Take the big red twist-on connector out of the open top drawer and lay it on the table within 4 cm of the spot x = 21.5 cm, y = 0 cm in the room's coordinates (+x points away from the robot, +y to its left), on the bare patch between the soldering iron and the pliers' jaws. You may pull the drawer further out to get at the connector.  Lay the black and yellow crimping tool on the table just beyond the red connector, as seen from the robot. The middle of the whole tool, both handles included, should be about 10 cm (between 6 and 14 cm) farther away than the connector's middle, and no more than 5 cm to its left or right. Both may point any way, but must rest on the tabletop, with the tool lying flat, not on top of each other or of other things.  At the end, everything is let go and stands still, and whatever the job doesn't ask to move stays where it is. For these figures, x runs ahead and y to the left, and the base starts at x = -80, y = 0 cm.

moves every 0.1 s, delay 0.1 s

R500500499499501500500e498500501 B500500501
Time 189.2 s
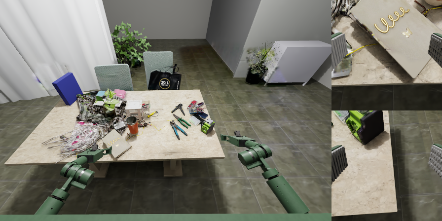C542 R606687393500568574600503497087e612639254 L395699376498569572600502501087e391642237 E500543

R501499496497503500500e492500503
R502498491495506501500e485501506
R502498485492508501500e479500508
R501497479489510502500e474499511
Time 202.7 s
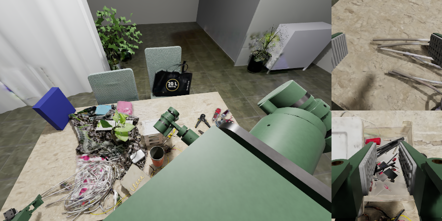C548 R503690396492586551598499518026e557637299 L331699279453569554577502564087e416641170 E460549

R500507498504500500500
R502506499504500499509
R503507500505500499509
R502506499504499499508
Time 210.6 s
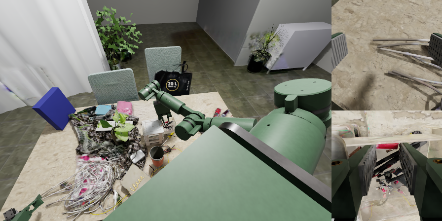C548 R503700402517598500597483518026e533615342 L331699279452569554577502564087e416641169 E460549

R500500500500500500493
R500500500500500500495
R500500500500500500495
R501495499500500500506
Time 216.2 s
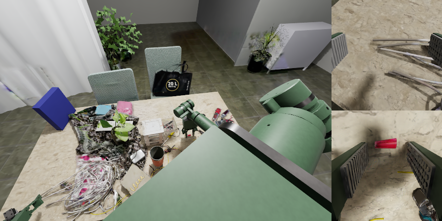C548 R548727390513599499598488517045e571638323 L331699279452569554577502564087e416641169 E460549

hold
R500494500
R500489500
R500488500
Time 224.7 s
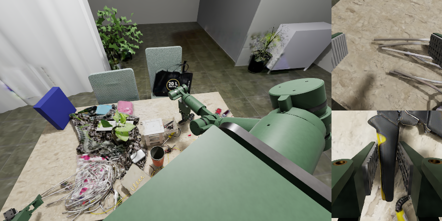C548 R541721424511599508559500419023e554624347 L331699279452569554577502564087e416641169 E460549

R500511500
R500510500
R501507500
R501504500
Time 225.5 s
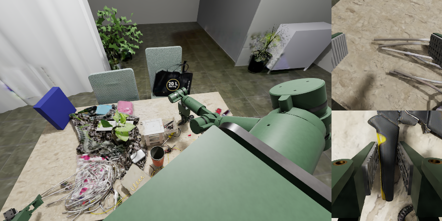C548 R541727425511599508559500419023e554623348 L331699279452569554576502564087e416641169 E460549

R500501499500500500520
R500501499500500500507
hold
hold
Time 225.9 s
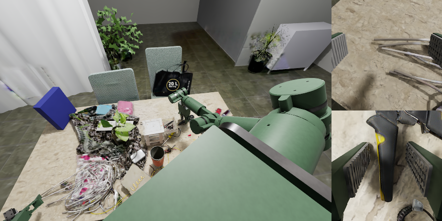C548 R541727424512599508559500419043e554624348 L331699279452569554576502564087e416641169 E460549

hold
R500494500
R500489500
R499488500
R499488500
R500488501500500500540
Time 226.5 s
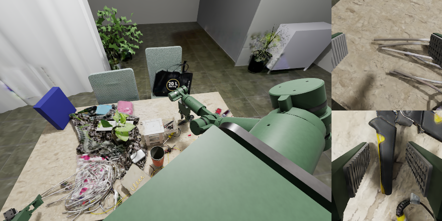C548 R541722424512599508559500419043e554624347 L331699279452569554576502564087e416641169 E460549

R500488500500500500540
R500488500500500500532
R500488500500499500513
R499493501
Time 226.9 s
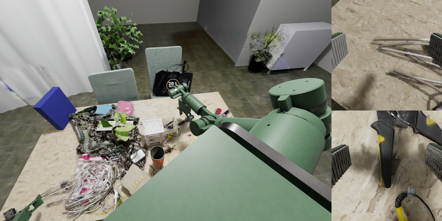C548 R541717424512599508558500419082e554624346 L331699279452569554576502564087e416641169 E460549

hold
hold
hold
R502497500501500499500e500502497
R506488499502499497500e500505492
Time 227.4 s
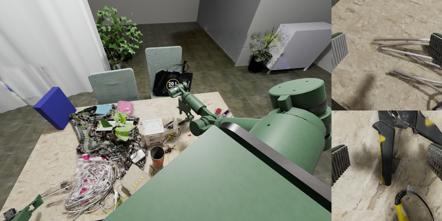C548 R541716424512599508559500419083e554625345 L331699279452569554576502564087e416641169 E460549

R511478496503498495500e499508486
R515469493505498494500e499511480
R517463489506499494500e499512477
R518462483505500494500e499511476
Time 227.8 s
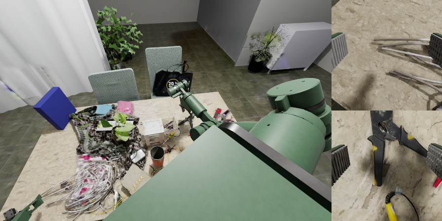C548 R547704422520597515561500420083e553628339 L331699279452569554576502564087e416641169 E460549

R517464479504500495500e500510477
R515468478503501496500e500508479
R512476480503502497500e500506483
R507486487e501504489
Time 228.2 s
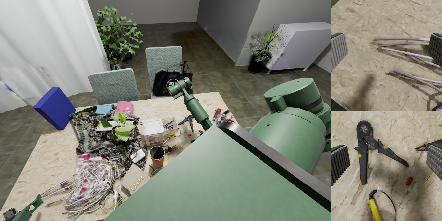C548 R555688413527594520559500420083e553632330 L331699279452569554576502564087e416641169 E460549

R503495495e500501497
hold
hold
hold
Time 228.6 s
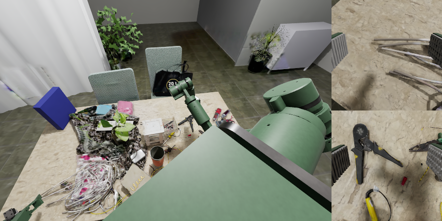C548 R556686411528594521559500419083e553633328 L331699279452569554576502564087e416641169 E460549

hold
hold
hold
hold
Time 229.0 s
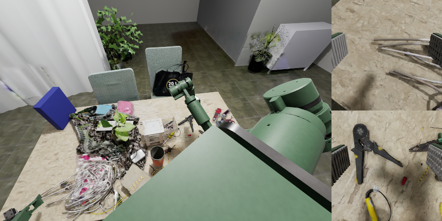C548 R556686411528594521559500419083e553633328 L331699279452569554576502564087e416641169 E460549

hold
hold
hold
hold
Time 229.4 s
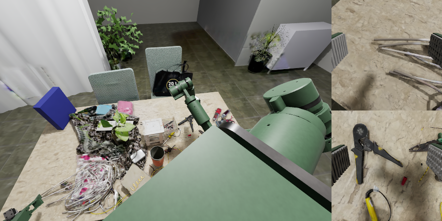C548 R556686411528594521559500419083e553633328 L331699279452569554576502564087e416641169 E460549

hold
hold
hold
hold
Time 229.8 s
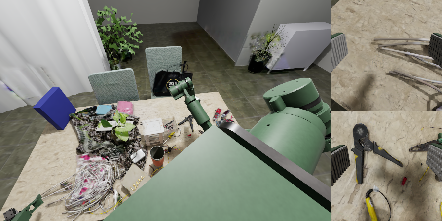C548 R556686411528594521559500419083e553633328 L331699279452569554576502564087e416641169 E460549

done
